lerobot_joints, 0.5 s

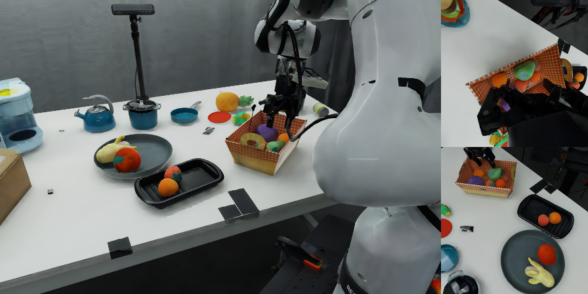R joints -47 44 -2 -83 12 109 -43, 447 -449 106, -9 34 -93, 20 92 32, 88. Camera -34 416 602, 56 -66 -50, -77 -64 0
{"j1.pos": -47.2, "j2.pos": 43.9, "j3.pos": -1.8, "j4.pos": -83.3, "j5.pos": 11.9, "j6.pos": 108.5, "j7.pos": -42.9, "grip.pos": 99}

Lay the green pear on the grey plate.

{"j1.pos": -46.2, "j2.pos": 45.8, "j3.pos": -1.5, "j4.pos": -88.8, "j5.pos": 12.7, "j6.pos": 117.3, "j7.pos": -42.6, "grip.pos": 99}
